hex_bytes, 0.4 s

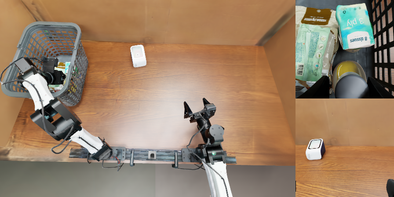R 239 745 277, -24 4 97, 97 12 23, 98. L -463 760 428, 2 82 57, 100 0 -3, 42. Camera 943, 1 93 37, 100 -1 0

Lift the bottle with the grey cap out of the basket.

80080080080080080000080C7FC7FA81080A80CCCB
